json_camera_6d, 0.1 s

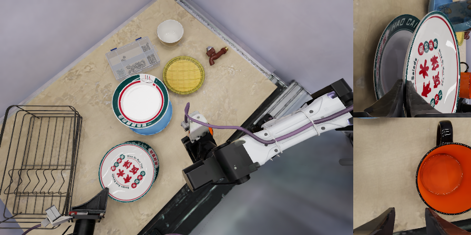R 63 95 638, -35 -27 90, 84 -52 17, 35. L -247 250 647, -4 -81 59, 38 -56 -74, 4. Camera 767, -1 -24 -97
{"right": {"position": [0.063, 0.095, 0.638], "rotation": [-0.417, -0.811, -0.410, 0.838, -0.518, 0.173], "gripper": 0.035}, "left": {"position": [-0.247, 0.250, 0.647], "rotation": [-0.923, -0.194, -0.331, 0.382, -0.558, -0.737], "gripper": 0.004}}

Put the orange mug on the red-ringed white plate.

{"right": {"position": [0.068, 0.089, 0.641], "rotation": [-0.423, -0.797, -0.431, 0.840, -0.524, 0.144], "gripper": 0.036}, "left": {"position": [-0.247, 0.250, 0.647], "rotation": [-0.924, -0.193, -0.331, 0.381, -0.557, -0.738], "gripper": 0.000}}
